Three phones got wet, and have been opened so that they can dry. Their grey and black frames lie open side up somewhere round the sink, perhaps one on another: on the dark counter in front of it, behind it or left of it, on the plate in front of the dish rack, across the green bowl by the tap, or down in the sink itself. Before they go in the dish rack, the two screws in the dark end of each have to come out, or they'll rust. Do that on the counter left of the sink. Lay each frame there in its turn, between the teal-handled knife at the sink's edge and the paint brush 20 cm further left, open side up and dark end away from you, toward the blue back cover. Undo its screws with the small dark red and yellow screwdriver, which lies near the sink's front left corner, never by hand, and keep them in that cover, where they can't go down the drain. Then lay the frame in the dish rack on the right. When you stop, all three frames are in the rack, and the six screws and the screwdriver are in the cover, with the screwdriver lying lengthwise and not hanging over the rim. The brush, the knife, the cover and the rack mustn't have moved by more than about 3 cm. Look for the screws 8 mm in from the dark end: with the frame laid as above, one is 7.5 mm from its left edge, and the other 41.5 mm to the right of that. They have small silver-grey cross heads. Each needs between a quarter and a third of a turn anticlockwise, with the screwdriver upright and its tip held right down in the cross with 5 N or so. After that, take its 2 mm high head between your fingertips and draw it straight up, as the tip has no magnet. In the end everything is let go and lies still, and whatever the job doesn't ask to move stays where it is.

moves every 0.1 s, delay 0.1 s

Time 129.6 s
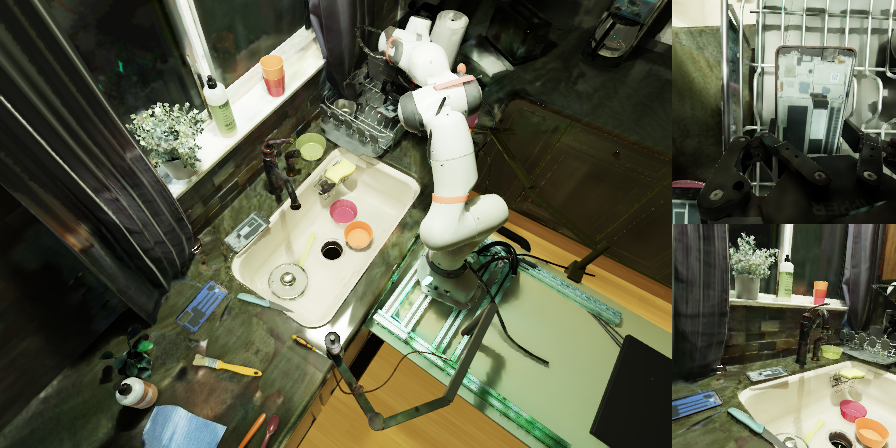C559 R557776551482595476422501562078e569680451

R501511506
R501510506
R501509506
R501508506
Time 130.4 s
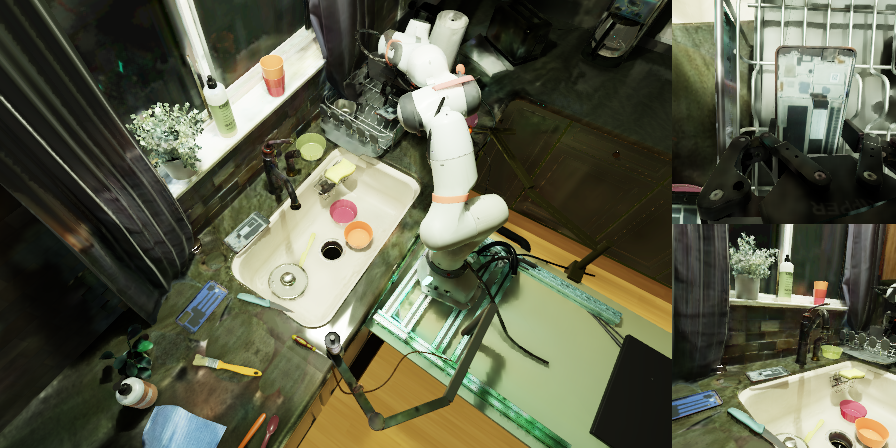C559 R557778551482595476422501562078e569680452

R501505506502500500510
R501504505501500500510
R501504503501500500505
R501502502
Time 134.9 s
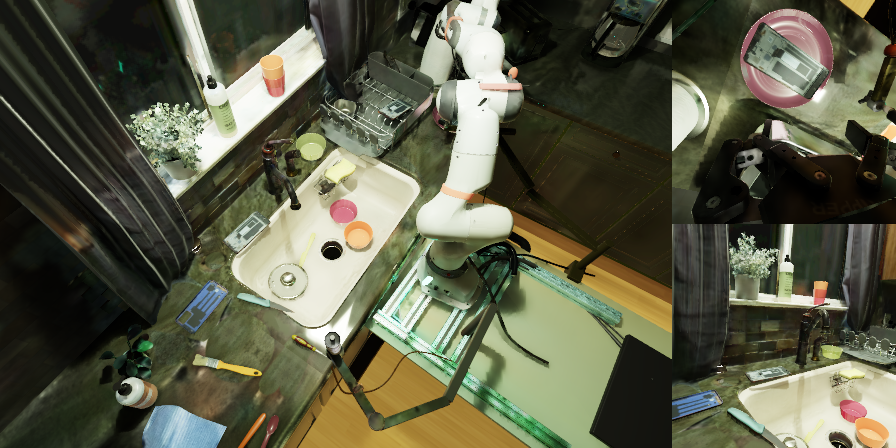C559 R617755563491599492492491401088e596678452

R521517503504472497500
R519520501504472497500
R518522499503472497500
R516524497503471497500
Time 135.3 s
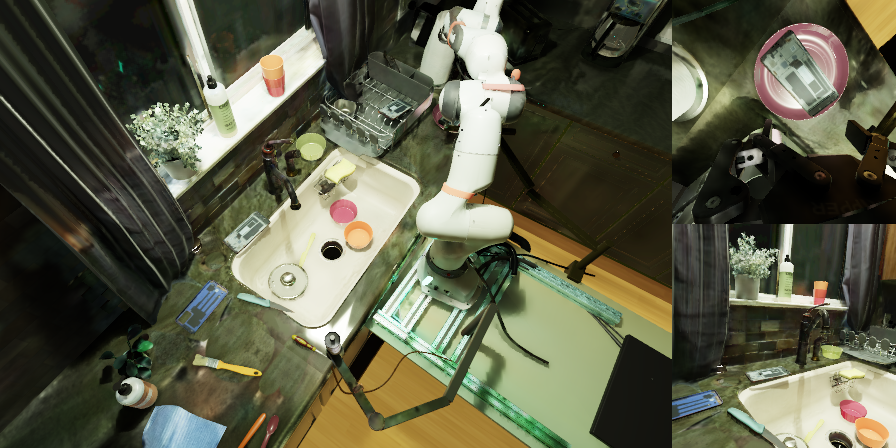C559 R622760564493600495520496402088e598679453

R515525496503471497500
R513526496503471497500
R513526495502471497500
R512525494502473497500
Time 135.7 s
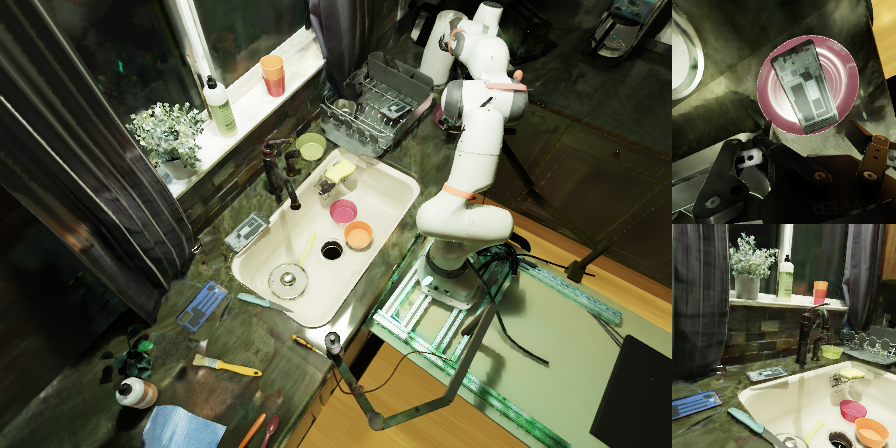C559 R625768564494600497547500412088e599679452

R511522495502476496500
R510518495502479496500
R508511496501486497500
R507509496500488497500
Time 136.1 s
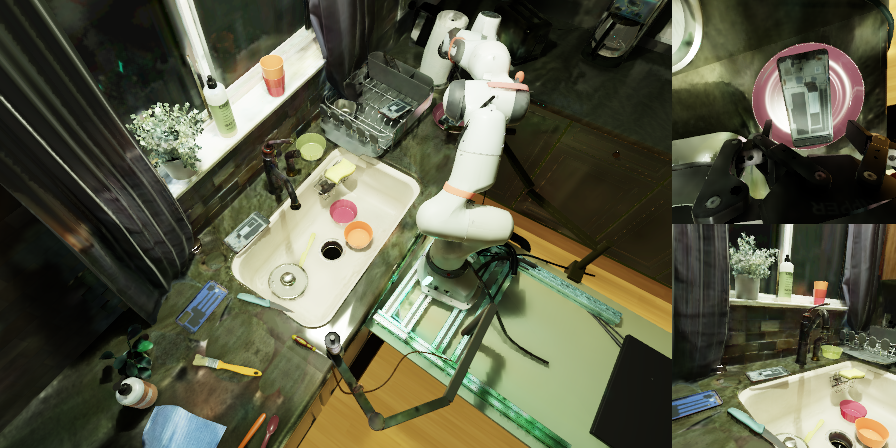C559 R627774564496600498564501423088e600679452

R507507496500489497500
R508508497501489497500
R508509497501489497500
R508510496501489497500
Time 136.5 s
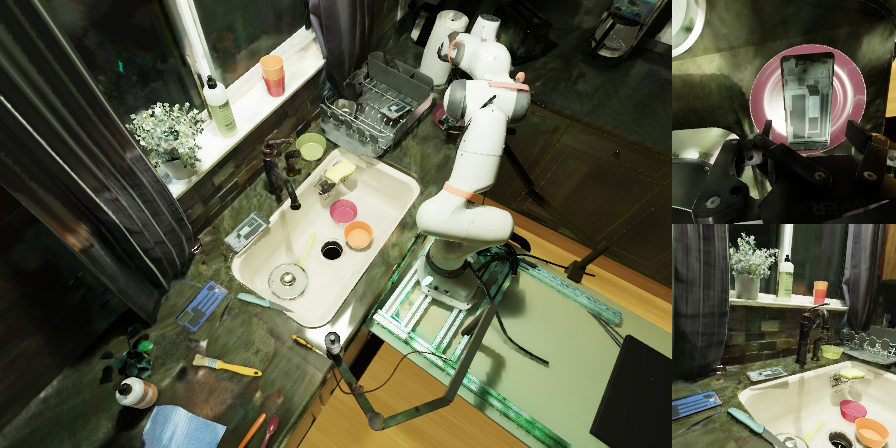C559 R627776564496600499572502430088e601679452

R508509496500490497500
R507506496500493497500
R506503497500496497500e507498497
R505501498500498497500e507498497
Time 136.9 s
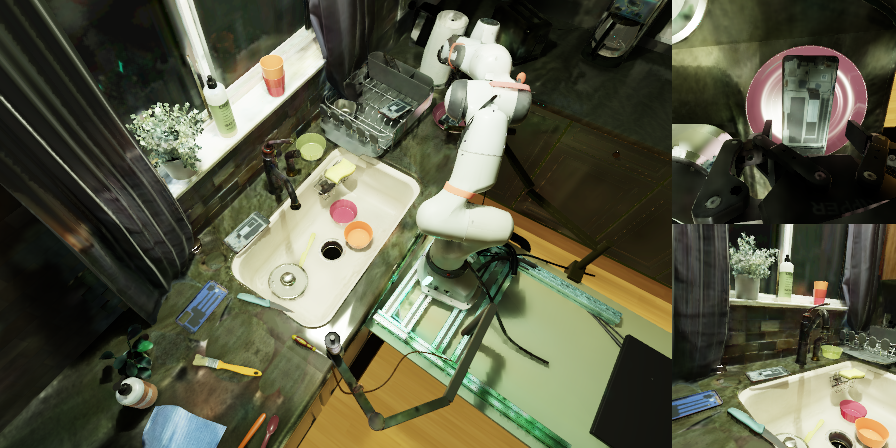C559 R628779563497600499576502436088e602679452

R505500497
R506500497
R505500497
R503499497
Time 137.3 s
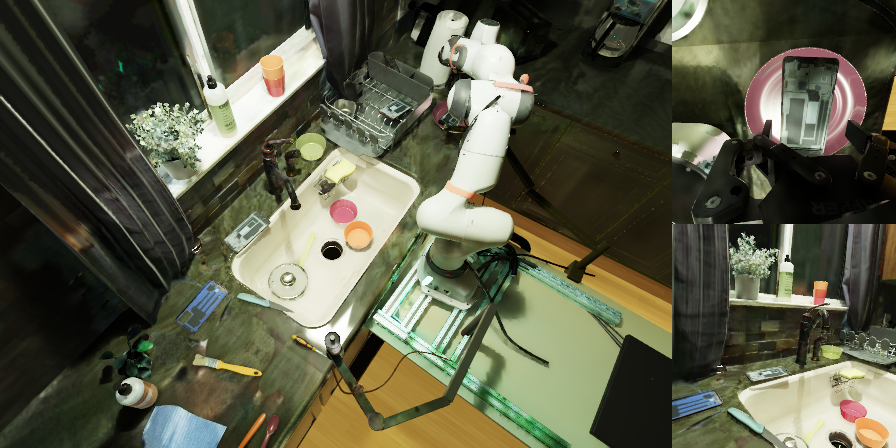C559 R629779563498600499578501437088e603679452

R501499498
R501498498
R501498498
R501498498
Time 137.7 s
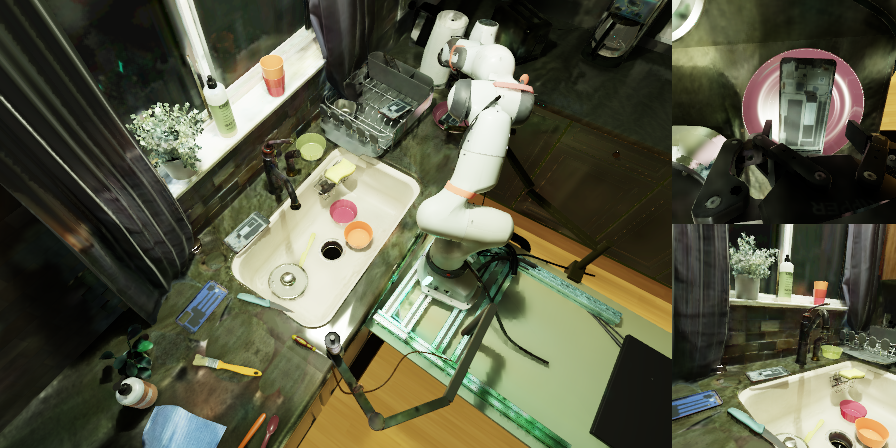C559 R629779563499600499577500436088e603679452

R500498498
R500498499
hold
hold
